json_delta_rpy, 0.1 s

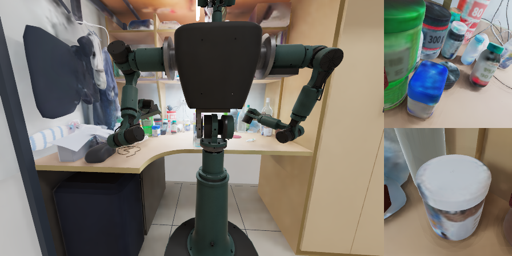R 517 -443 124, 69 -62 -37, -68 -73 -5, 86. L 405 407 173, 93 -2 -36, 11 -94 33, 86. Camera -646 57 304, 98 6 -20, 6 -100 0

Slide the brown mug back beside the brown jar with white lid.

{"right": {"position": {"x": -1.2, "y": -0.8, "z": -11.6}, "rotation": {"roll": -0.1, "pitch": 1.3, "yaw": -2.5}}}
